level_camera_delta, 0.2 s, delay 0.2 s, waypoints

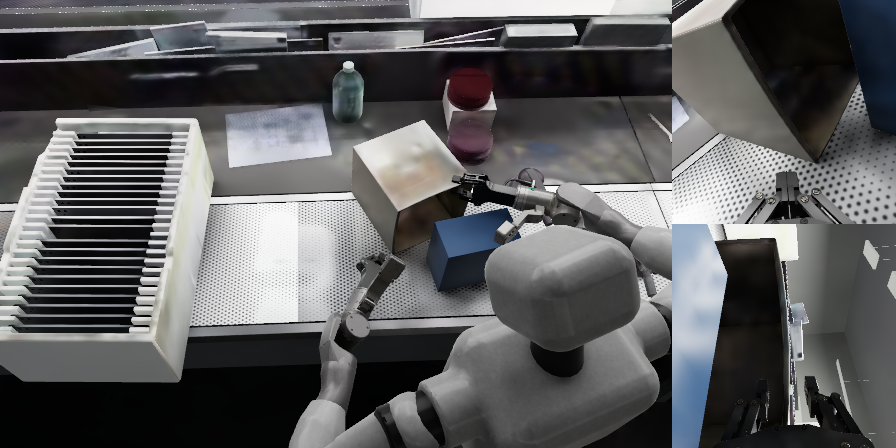R 284 1126 848, -95 6 31, -4 -100 6, 32. L 109 1244 720, 33 28 90, 83 38 -42, 0. Camera 1333, 0 84 55, 100 0 0

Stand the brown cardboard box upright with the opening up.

R500502501500501501468 L499500500501501500500
